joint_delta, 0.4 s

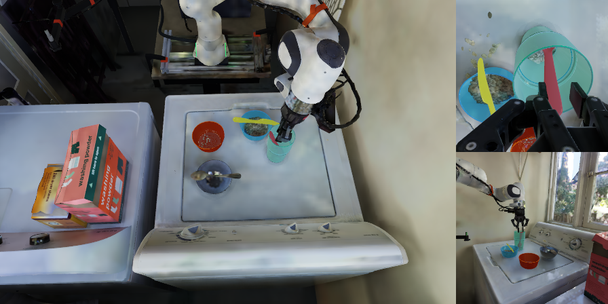R joints 42 32 -27 -71 4 98 121, 656 239 161, 2 -17 -99, 97 -24 6, 31. Camera 1128 66 958, -46 1 -89, 2 100 0

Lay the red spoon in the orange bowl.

R505488500430499557498499
